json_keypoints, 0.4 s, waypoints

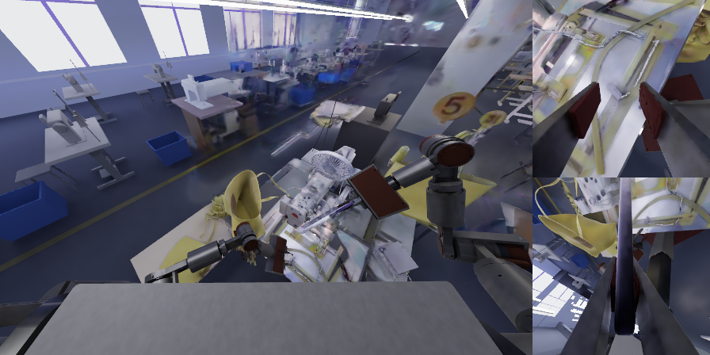R 360 -279 473, 3 59 -80, -79 -48 -38, 9. L 293 -118 99, 3 -60 -80, -97 19 -18, 40. Base. Camera 59 -3 932, 70 0 -71, 0 -100 0
{"right": {"points": [356.5, -350.2, 569.7, 371.6, -272.0, 478.7, 348.7, -285.8, 467.7]}, "left": {"points": [289.5, -45.8, 195.0, 264.3, -112.6, 93.9, 322.7, -123.9, 104.9]}, "base": [0.0, 0.0, 0.000]}

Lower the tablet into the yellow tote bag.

{"right": {"points": [310.6, -437.2, 461.7, 292.9, -351.0, 379.5, 273.5, -353.2, 383.9]}, "left": {"points": [289.5, -45.9, 194.9, 264.4, -112.7, 93.9, 322.4, -124.0, 104.8]}, "base": [0.0, 0.0, -0.002]}
